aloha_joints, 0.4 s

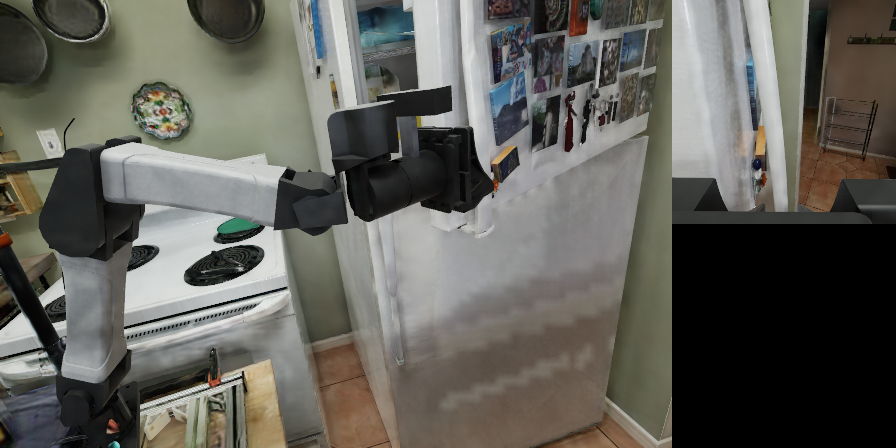R joints -30 114 96 19 -33 0, 564 -220 293, 100 5 0, 5 -100 1, 28. Camera 191 -535 451, 40 84 -37, 86 -48 -16
[-0.524, 1.998, 1.676, 0.327, -0.570, -0.002, 0.37]

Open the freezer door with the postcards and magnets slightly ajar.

[-0.584, 1.862, 1.468, 0.360, -0.648, 0.004, 0.37]
